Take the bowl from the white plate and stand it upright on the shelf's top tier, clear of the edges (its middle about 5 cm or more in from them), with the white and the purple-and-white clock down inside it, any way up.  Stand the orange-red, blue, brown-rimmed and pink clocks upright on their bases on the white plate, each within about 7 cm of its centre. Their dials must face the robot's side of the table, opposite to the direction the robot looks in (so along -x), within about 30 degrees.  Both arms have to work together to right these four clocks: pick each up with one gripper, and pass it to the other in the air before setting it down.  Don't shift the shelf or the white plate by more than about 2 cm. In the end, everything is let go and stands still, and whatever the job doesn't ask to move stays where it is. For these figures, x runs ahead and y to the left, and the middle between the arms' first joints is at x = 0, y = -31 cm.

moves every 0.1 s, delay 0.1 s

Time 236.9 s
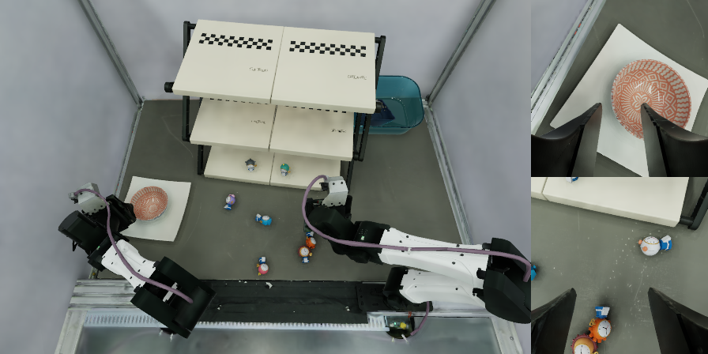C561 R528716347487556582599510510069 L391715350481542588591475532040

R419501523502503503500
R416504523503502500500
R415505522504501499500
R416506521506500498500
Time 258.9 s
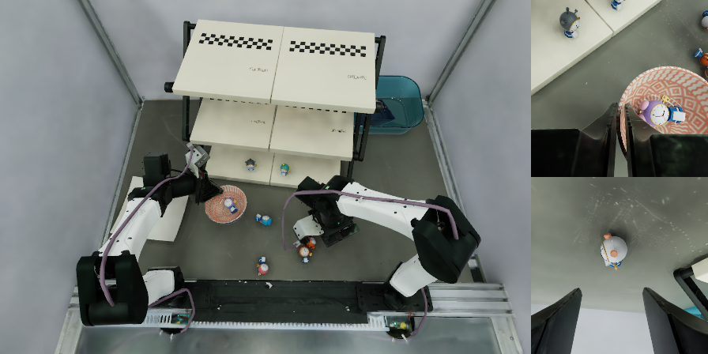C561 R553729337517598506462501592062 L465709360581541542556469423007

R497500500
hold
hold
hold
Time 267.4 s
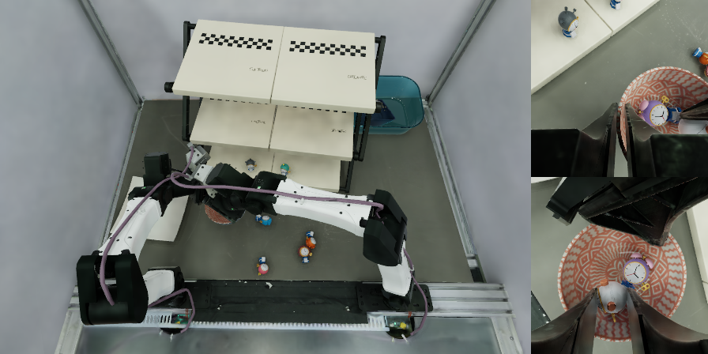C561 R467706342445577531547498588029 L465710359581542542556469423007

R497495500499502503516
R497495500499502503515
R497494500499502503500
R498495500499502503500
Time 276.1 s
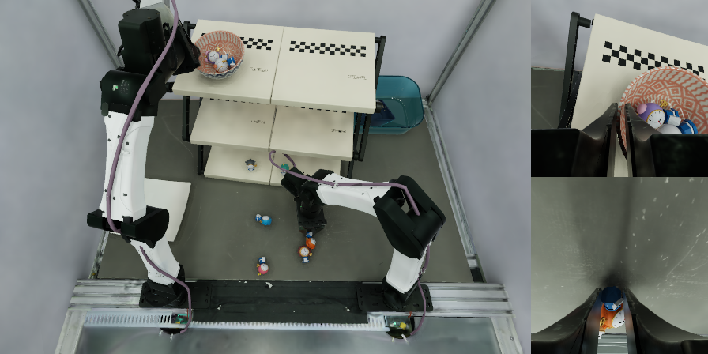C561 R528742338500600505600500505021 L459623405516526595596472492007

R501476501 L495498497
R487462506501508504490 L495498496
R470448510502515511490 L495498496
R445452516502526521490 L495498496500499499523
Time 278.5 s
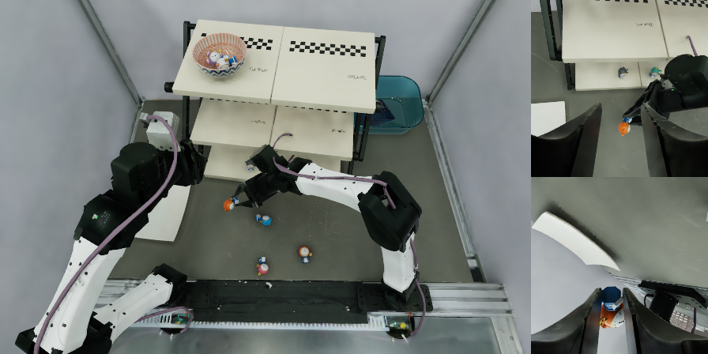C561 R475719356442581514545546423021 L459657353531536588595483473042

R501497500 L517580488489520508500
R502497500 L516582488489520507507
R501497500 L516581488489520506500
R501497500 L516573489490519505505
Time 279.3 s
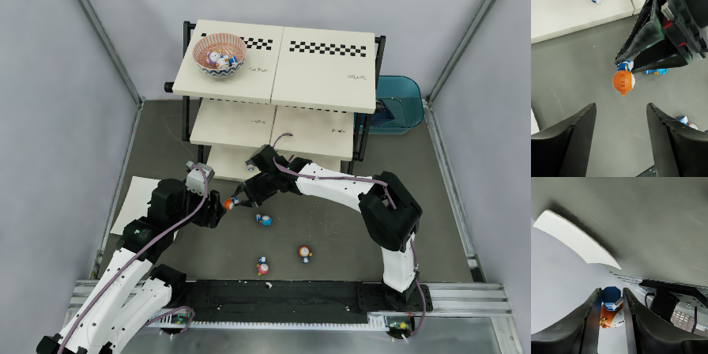C561 R474718356442580514545546424021 L464704343550557565585483450052

L505511500499506501500
R502502500 L505506500499505501500
R502503500 L503505500499504502500
R502503500 L502508499498503502500
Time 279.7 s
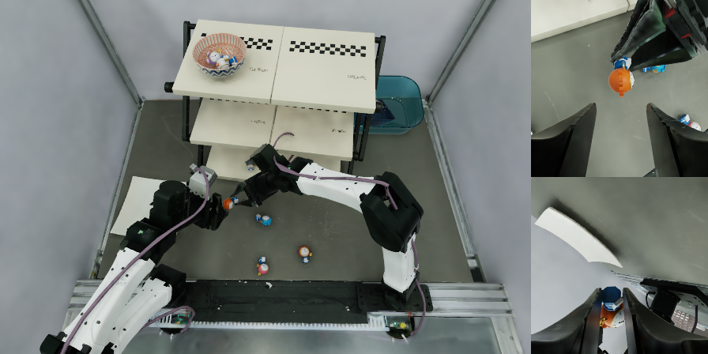C561 R474717356441580515545547424021 L465705343553555564583483447052

R501503500 L502508498497503503500
R501503500 L501507498497502502500
R501503500 L501506498498502502500
R501503500 L500505499
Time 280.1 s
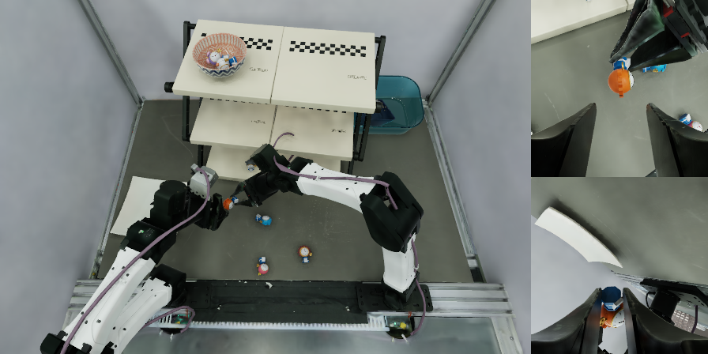C561 R474717356441580515545547424021 L465706343553556563582484445052

R501502500 L500503498
R501503500 L500502499
R501503500 L499502499
R501503500 L499502499
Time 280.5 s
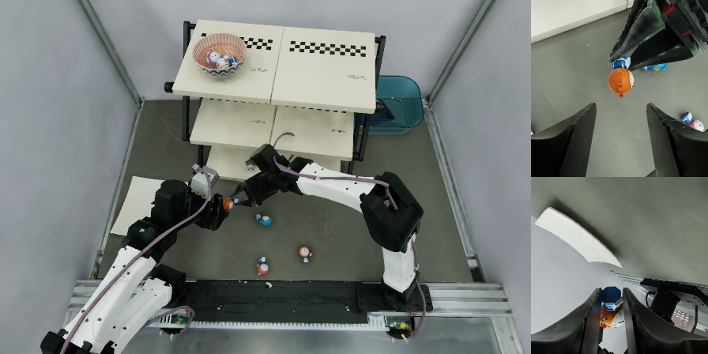C561 R474718356442580515545547424021 L465706343553557563582484445052

R501502500
R501502500 L500501498
R501502500 L500501498
R501502500
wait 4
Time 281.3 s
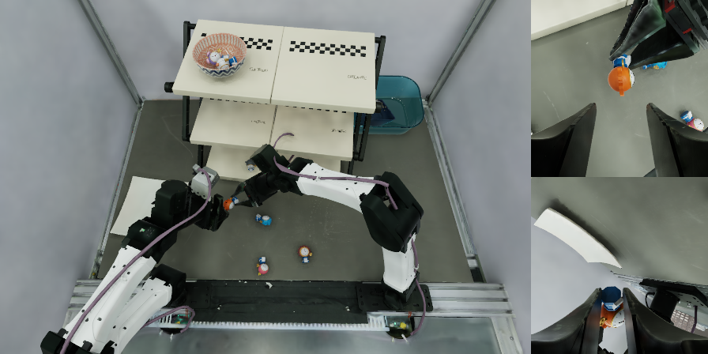C561 R475718355442580515545547424021 L465706343553557562582484445052

L502503503502498499500
L504506505504497498500
L508511510506497496500
L512509516509496495500
L514503523510495495500
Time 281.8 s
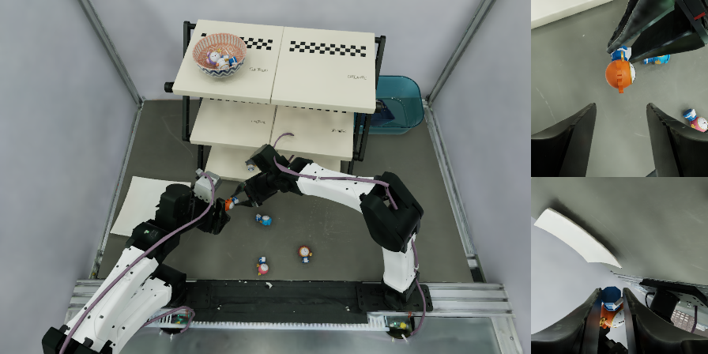C561 R475718355442580515545547424021 L466713342553559561582483445052

L515499527510496495500
L514493528509496495500
L511495525507496496500
L508492518506497497500
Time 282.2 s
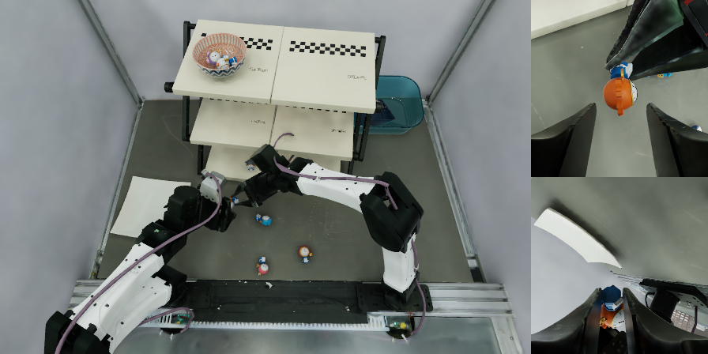C561 R475718355442580515545547424021 L470716346553555564582483446052

L506490513506497497500
L504489510506498497500
L503491508505498498500
L503492507504498498460
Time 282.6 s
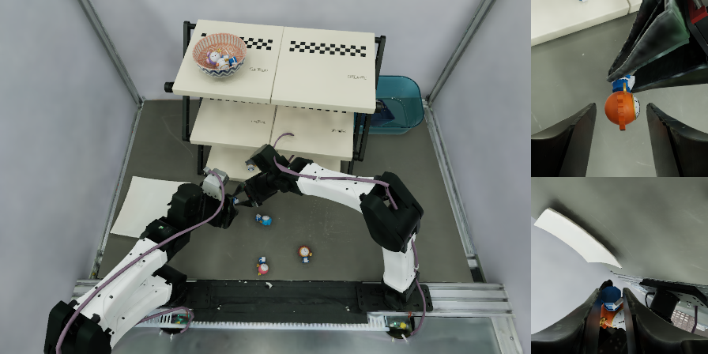C561 R475718355442580515545547424021 L471716349553554565583484446052

L502493506503498499460
L502494505503498499460
L501495504502499499472
L501495504502499499472
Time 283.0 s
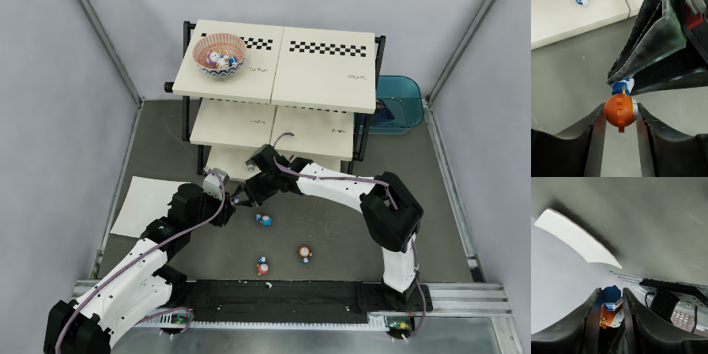C561 R475718356442580515545547424021 L471715349553553566583484447029

L501495504502499499472
L501495504
L501495503
R499500499499500500522 L501495503
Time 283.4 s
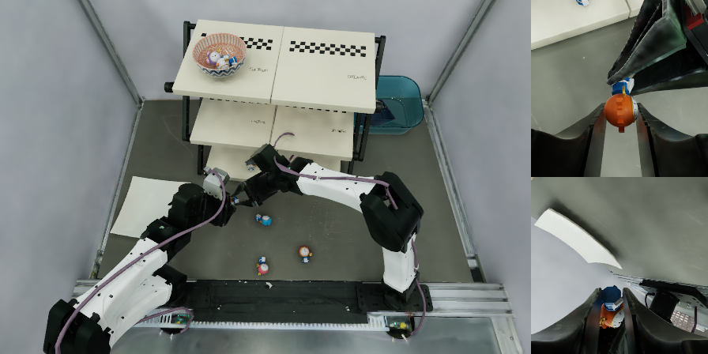C561 R475718356442580515545547424021 L471715349553553567583484447029

R499500499499500500522 L501495503
R500500499499500500520 L501495503
hold
L500503497
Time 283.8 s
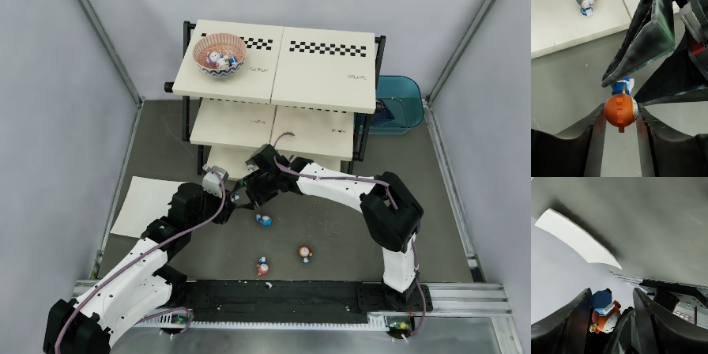C561 R475718356442580515545547424042 L472714351552550569584484448029

L499503496
L499503496
R512497504500499500500 L495500490
R524493509 L490496485
R529497484501491493500 L473494485499501507490
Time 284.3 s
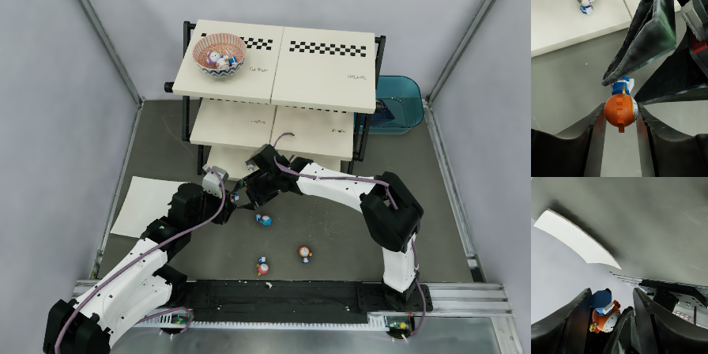C561 R475718356442580514545546424042 L471714350552550569584484448029

R529498457502484488500 L457495488500502514490
R522501437503472482500 L440501495499503522490
R518507429504465478500 L433508498497505527490
R520515437504461475500 L429514500493512533490
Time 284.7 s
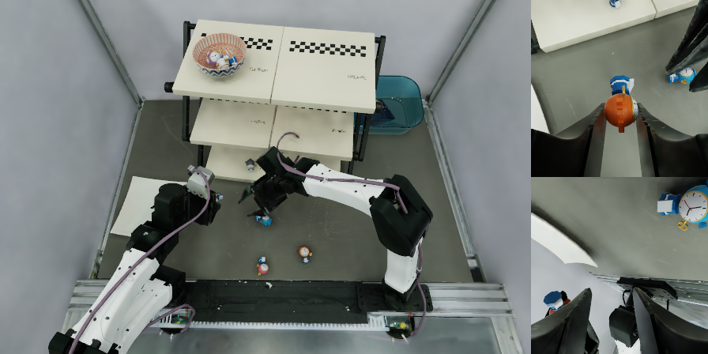C561 R482719346450586507559540430042 L457710350543553573588495452029

R522518449505459473500 L427518502490517537490
R524523456503457472500 L431520506485524540490
R527529457502455470500 L435520508482529542490
R529527460500458472500 L443517510479534541490
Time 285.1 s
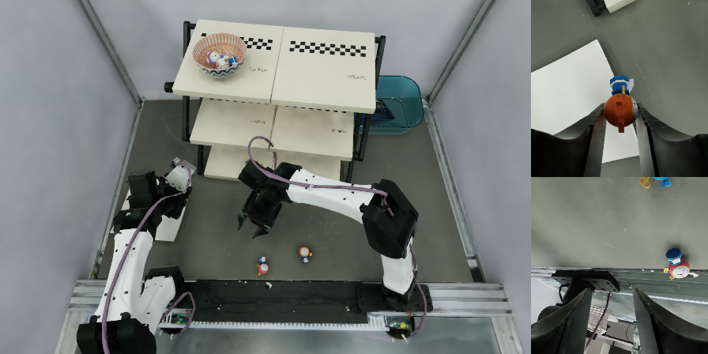C561 R483722331469595494587526458042 L433714354524572565583520448029

R530522464499461475500 L445515511478536540490
R526515473499468480500 L445513509476536538490
R523510480499474484500 L444512507474536536490
R518506488499483488500 L446513504470537532490
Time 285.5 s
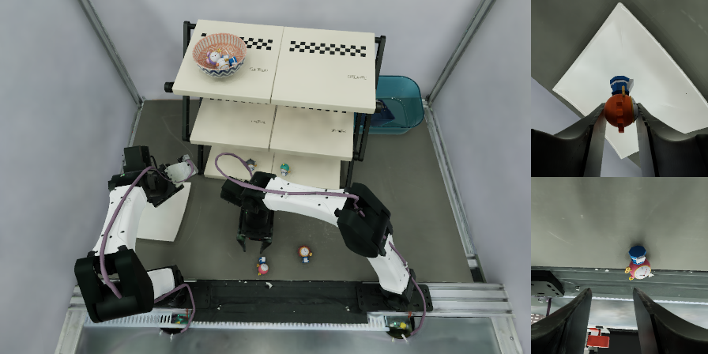C561 R487728321491599486599508490042 L417718362511590543552532421029

R515504494499489492500 L447513502468538529490
R511503497500493494500 L453517498469535524490
R508503499500495496500 L459521495470532519490
R507503500500496496500 L474523488477523512490
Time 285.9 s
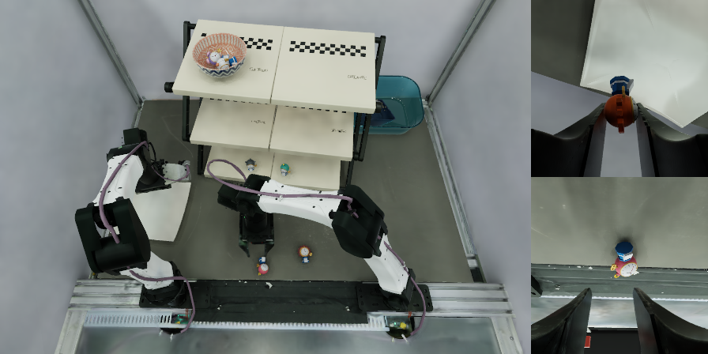C561 R489729318498599485600502499042 L401723369492598518511519402029

R506503499500496496500 L484523486483515507490
R505503499500497497500 L492515484489508503490
R503502499500498498500 L496510485492504501490
R502500499 L498511483492502500490
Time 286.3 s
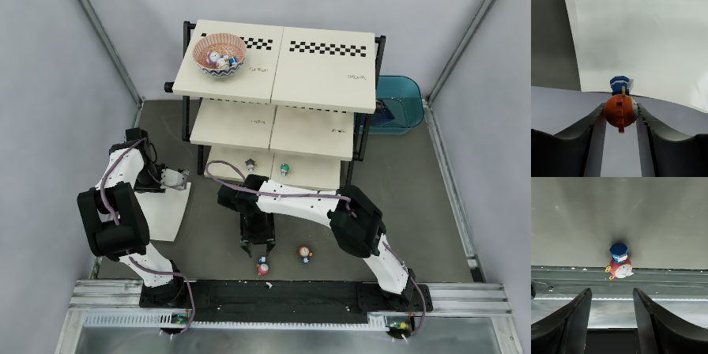C561 R491729318501599485600499502042 L398726370488599511498511401029

L499511482492501499490
L499511482492500499490
L499511482492500499490
L499510484493500499490
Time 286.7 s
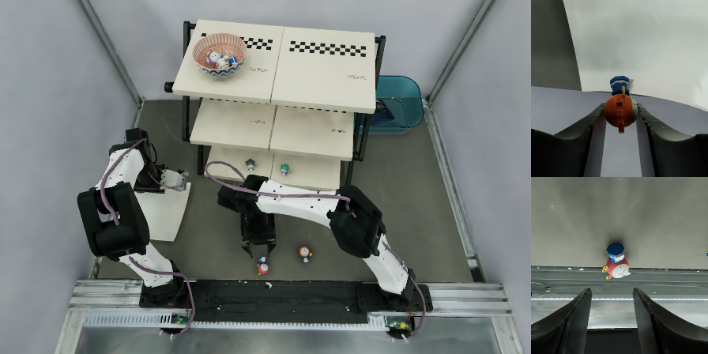C561 R491729318502599485600499503042 L397727369487599510497510400029

L500507488495500499490
L501503491496500499490
L501501495
L501500497
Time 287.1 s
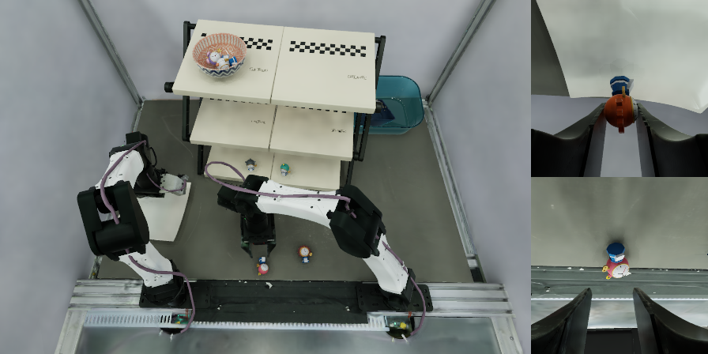C561 R491729318502599485600499503042 L397729366488599506497506400029

hold
hold
hold
L500499502
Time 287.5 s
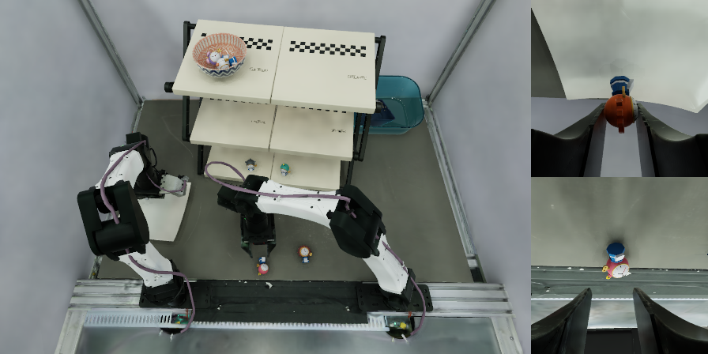C561 R491729318502599485600499503042 L397729365488599504497504400029

L500499502
L500499502
L500499502
L500499502
L500499502
L500499502
L500498502
L500498502
L500498502
L500498502
L499501502
L499504501
L499507501
L500510502
L500512501
L500514500
L500515498
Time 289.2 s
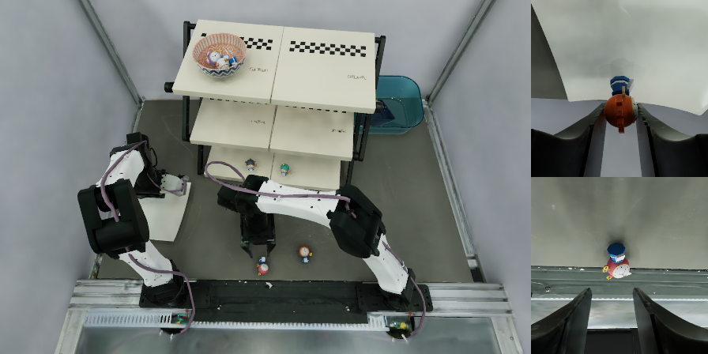C561 R491729318501599485600499503042 L397731366488599505497505400029

L501516497
L501514497
L501514497
L501514498
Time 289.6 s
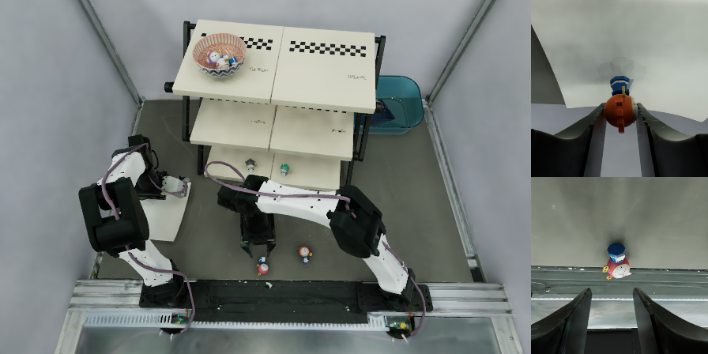C561 R491729318501599485600499503042 L397733366488599505497505400029

L501513497
L501514497
L501514497
L501513497
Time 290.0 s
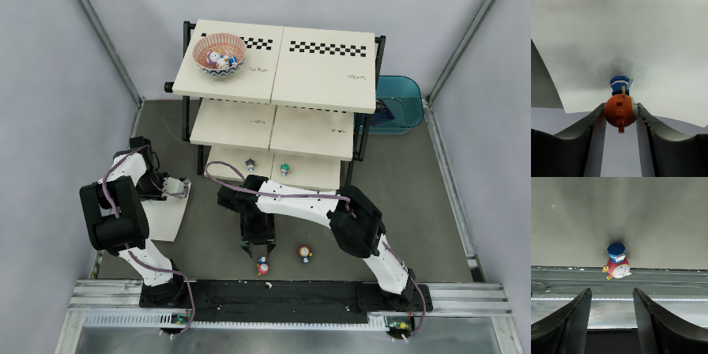C561 R491729318501599485600499503042 L397735366488599505497505400029

L501514497
L501514496
L501512497
L500500500
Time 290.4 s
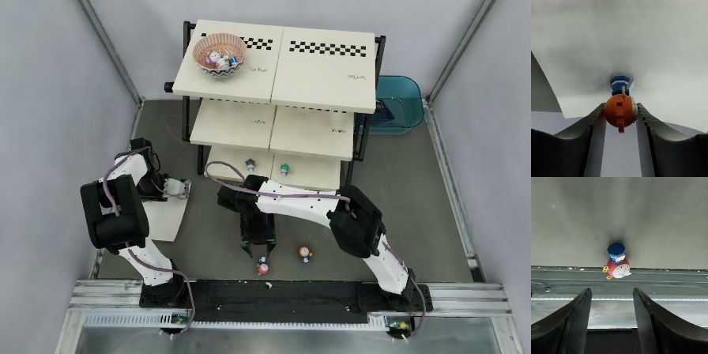C561 R491729318501599485600499503042 L397737366488599505497505400029

L500500500500500500490
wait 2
R502512501502496500500 L500500501501500500525
R503524502503493500500 L500500501501500500525
R504533501503493500500 L500500501501500500523
R505537501503493499500
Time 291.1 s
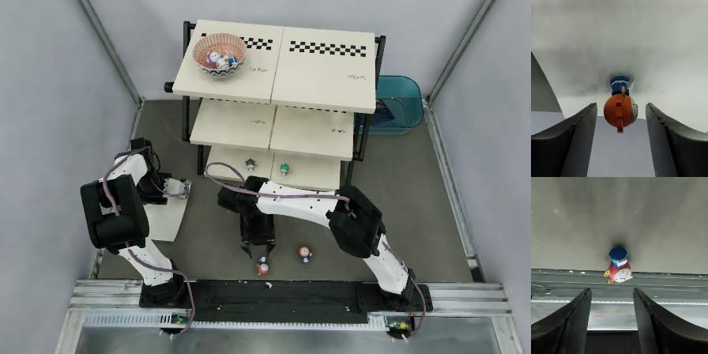C561 R491732318501599486600500504042 L397737366488599505497505400051

R503535502502494499500 L500492501
R501533502502495499500 L500484500
R502526501502496499500 L501471499
R504519501501497498500 L501460498
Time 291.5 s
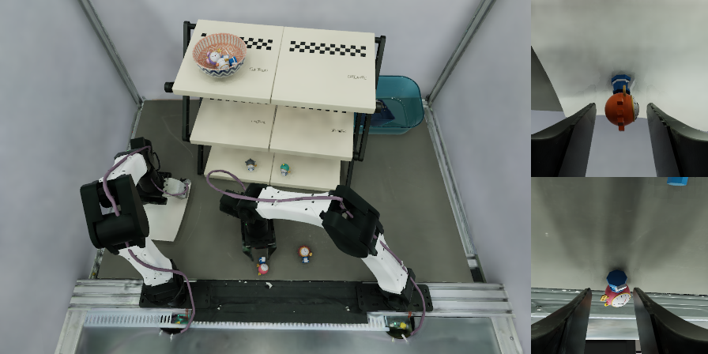C561 R491740318500599487600501508042 L397735367488599505497505400052

R504512501501498498500 L510455493505494497500
R504510500501498498500 L518455487509488494500
R505510500501498497500 L529466481512480489500
R506510500501498497500 L538476480515475484500
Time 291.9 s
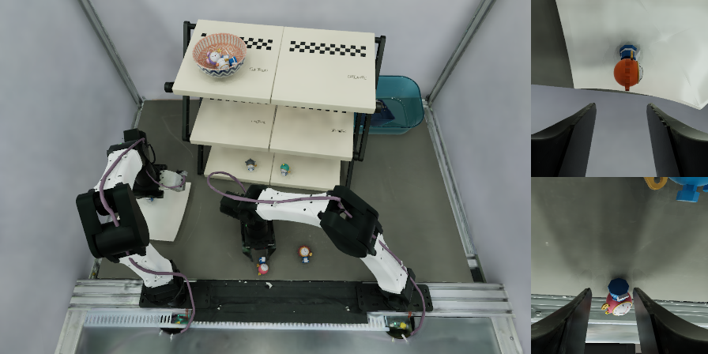C561 R490741319499599487600502508042 L398722366488599512506513401052

R506509499500498497460 L545487480515472480500
R505507499500498497460 L550495478515472476500
R503503499500499498471 L550496481514471474500
R502502499500499499481 L550494483515471472500
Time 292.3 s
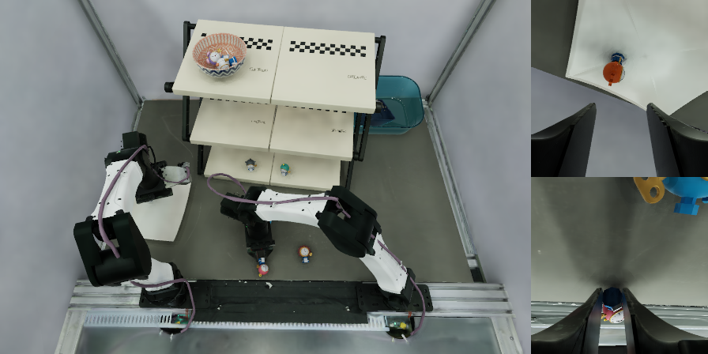C561 R491742319501599488600500509020 L407718361498597523530523407052

R503502499500499499481 L551492487515471470500
R503502499500499499481 L552492489514472468500
R502488500 L553492489512474466500
R502475500 L553491490511475465500
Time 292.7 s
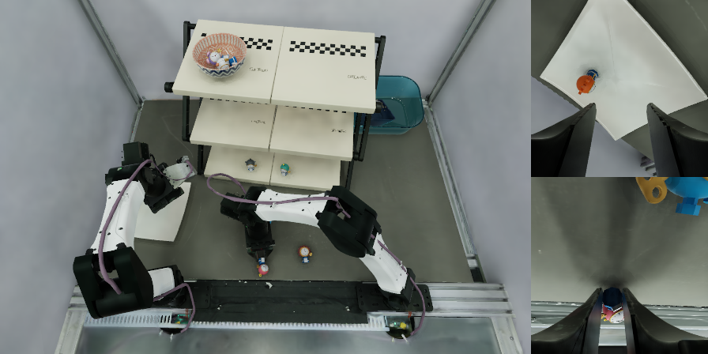C561 R491742319501599488600500509020 L421715355513591539563523425052

R497458510500509503490 L554491489509477463500
R488442521500519509490 L555490489508478462500
R478442535500532517490 L556489489506481460500
R472443545499543523490 L557488489504482459500
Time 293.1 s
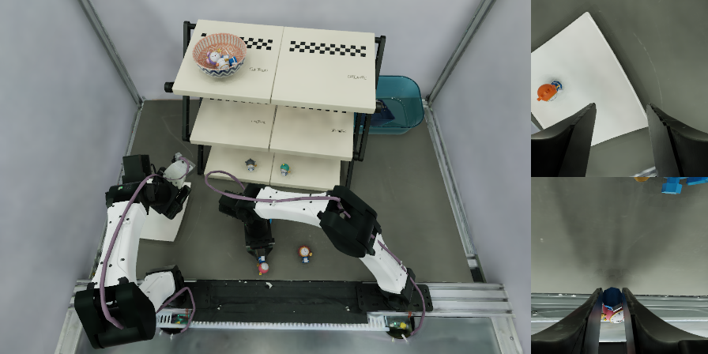C561 R491738320502599488600499506020 L432713350527583549581509442052

R466445551497549528490 L557487489502485458500
R461450551496551531490 L558486489500487457500
R458454548493550533490 L555485489498490458500
R456454549492549535490 L552484489497492460500
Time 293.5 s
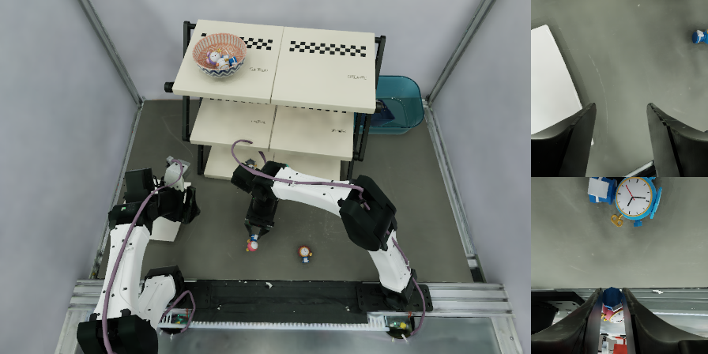C561 R486730335479598493590516460020 L447711345546568557588476458052

R456452547492544534490 L546485491496495465500
R458448547493539534490 L541486492496497469500
R463449539495530530490 L534487494497499474500
R469450531496524527490 L528489496498500479500
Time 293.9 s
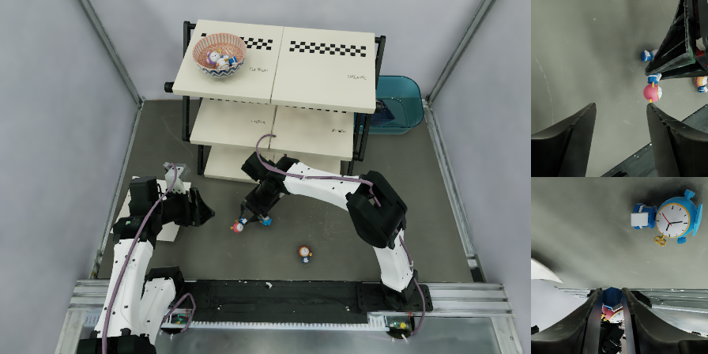C561 R479727346459591499565529429020 L457708342559557558580450467052

R477454522497516521490 L520491498500501485500
R483456516499510518490 L515492499501502490500
R488458512500506515490 L511494500502503493500
R491460510501505513490 L509496500503503495500
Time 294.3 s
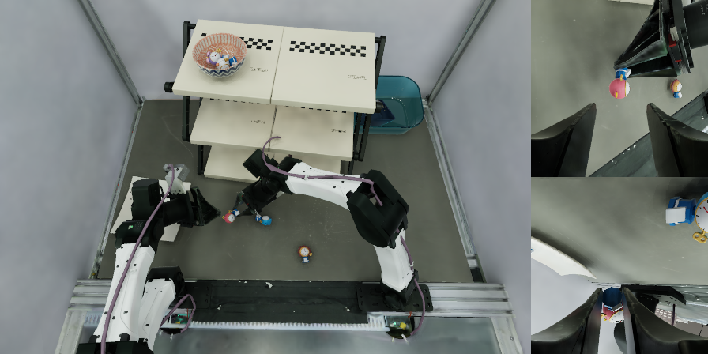C561 R475726350452588502555532422020 L460706341562553558576442471052

R492461509501504512490 L508497500503504496500
R493462509501504512490 L508497499503504496500
R493464508501503511490 L507497499503504497500
R495474506501501508490 L505498500502503498500
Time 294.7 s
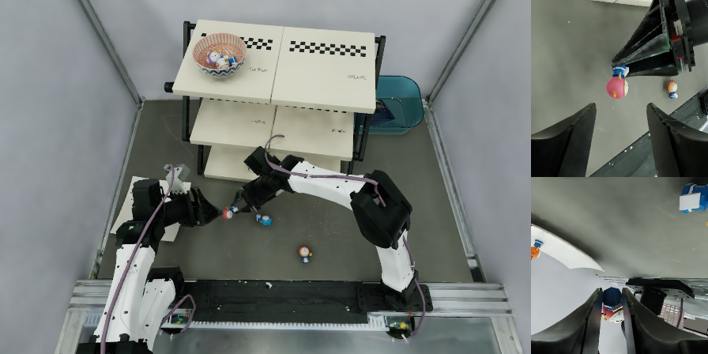C561 R474721351448585504551534421020 L462706341564551557574441469052

R496488502500500504490 L502498500
R497499500
R498502500
R499503500
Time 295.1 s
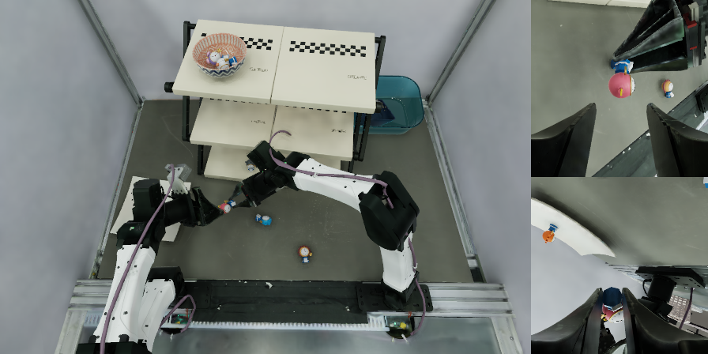C561 R474715352443582505548538421020 L463705341567548557572440466052

R499503501
R499503501
R499503501
R499503501
R500504500
R500505500
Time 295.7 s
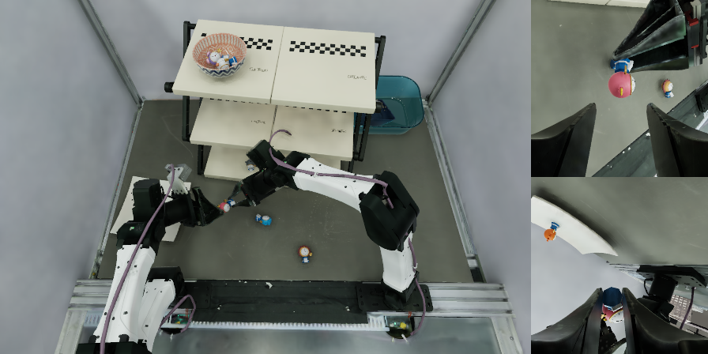C561 R473714352442581505547539421020 L463705341567548557572440466052

R501506499
R501506500
R501505500
R501503500
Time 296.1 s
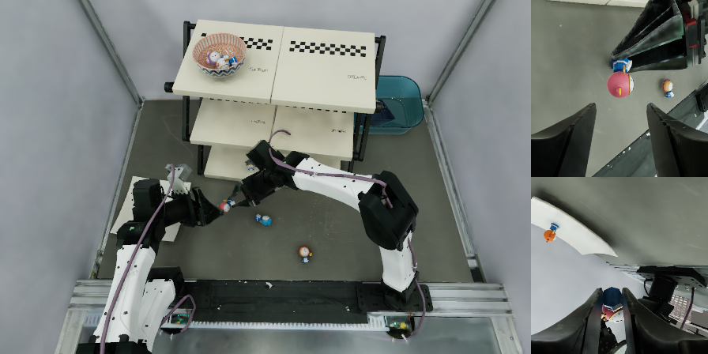C561 R473715352443582505548538421020 L463705341567548557572440466052

hold
hold
hold
L502503502504499499500
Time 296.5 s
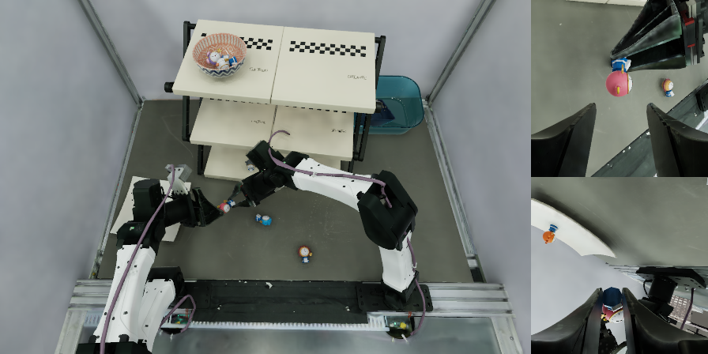C561 R473716352443582505548538421020 L463705341567549556572440466052

L504506503507498499500
L507511507510497497500
L510511511513497496500
L512509518512497496500
L514506523510496497500
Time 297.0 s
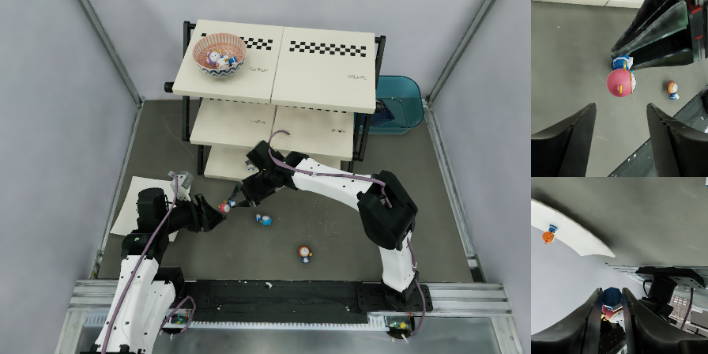C561 R473716352443582504548537420020 L465710340568543560571441462052

L512500524507496498500
L510498524506496498500
L504497519505495498500
L502497514504495499500
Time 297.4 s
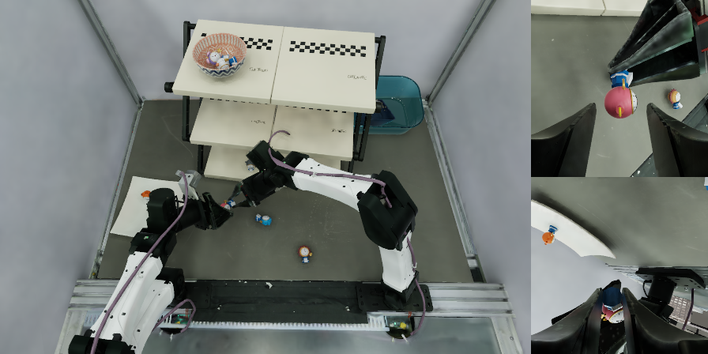C561 R473716352443582505548537420020 L469712344568540561570442459052

L501497509503496499500
L501498506502497499500
L500498505502498499460
L500498505502498499460
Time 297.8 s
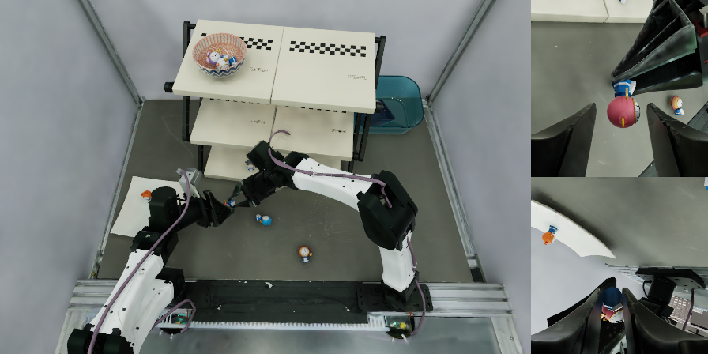C561 R473716352443582505548537421020 L469712346567539563571442460042

L500499504502499499460
L500500503501498500472
L500499503501499500472
L499499502501499500472
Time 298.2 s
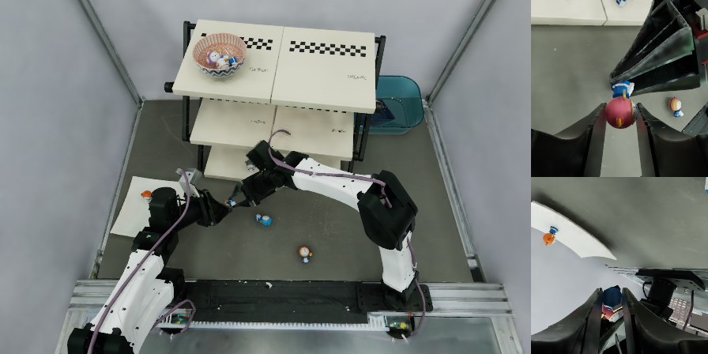C561 R473716353444583505548538421020 L470712346567538564571442459029

L499499502
L499498502
R500499499499500501523 L499499501
R500499498499500501523 L499499501
R500500498499500501521 L499498501
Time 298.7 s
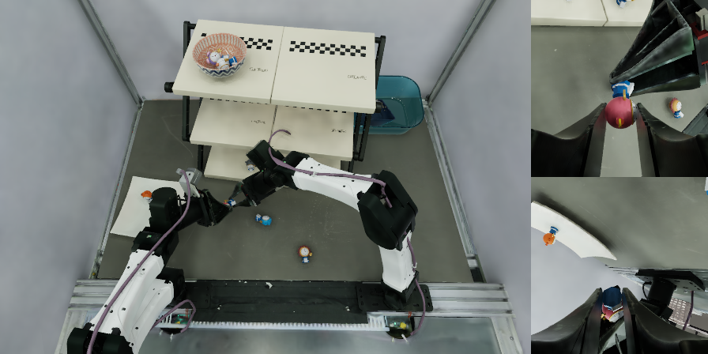C561 R473716353444582505548538421030 L469711347567537564571442460029

hold
L501502498
L501502497
L501502497
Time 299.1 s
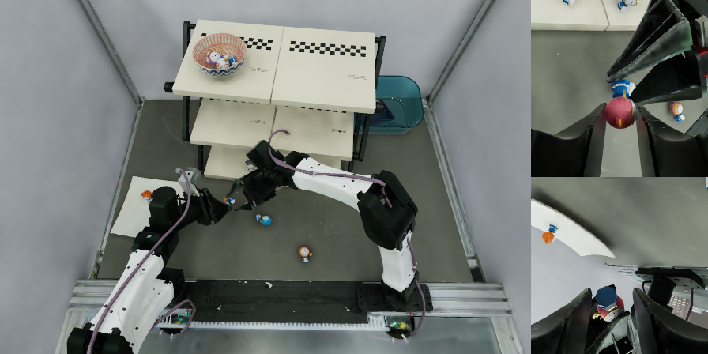C561 R473716352443582505548538421042 L469711348566537565571443460029

R514496505501500499500 L497499493
R529492510501500497500 L493498489
R548497493508494486500 L484498485499501505490
R563501474515487475500 L478497484500501509490
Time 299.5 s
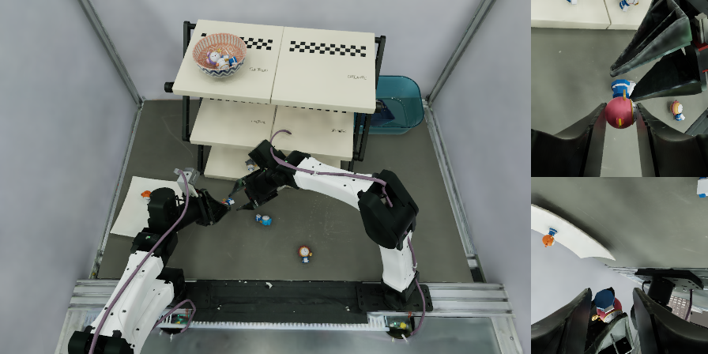C561 R478716354445584505548536420042 L467711347565537567572443461029

R568508452523480465500 L470501487500503521490
R569516442528475459500 L464501492501504530490
R570524442532473456500 L456504496500508540490
R574528449535472455500 L448511498498509547490
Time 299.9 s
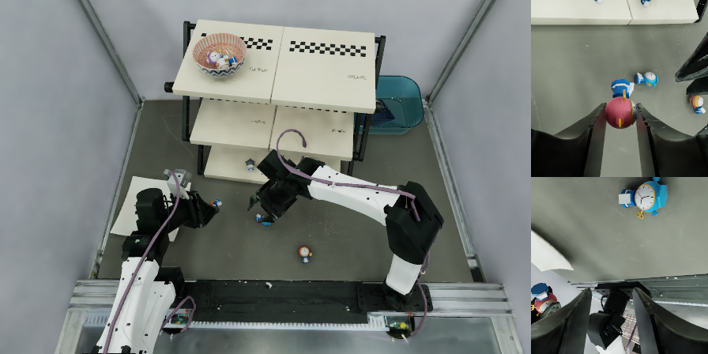C561 R492717340465593512568534436042 L458709346557545569581457461029

R575526458538473457500 L441515498494513551490
R574521465540472460500 L439516497491517553490
R566514474540474466500 L438513496488522552490
R559509482539476471500 L438511496486525550490
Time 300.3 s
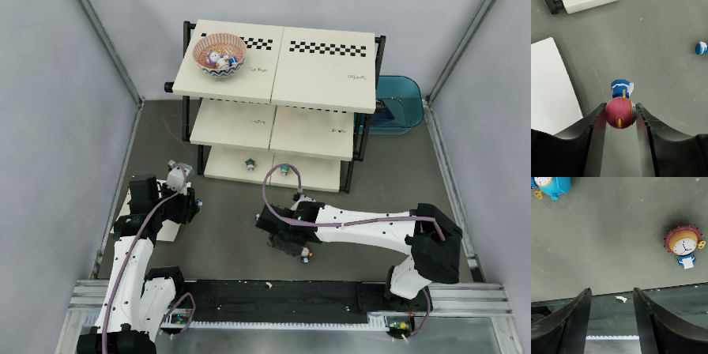C561 R511726318494593537595517473042 L441713348535572560587498452029

R547504494534482477500 L438509495483530547490
R538500500529486482500 L438507495480532544490
R526495509521493488500 L440504495477536540490
R518493513516497492500 L442503495475539536490
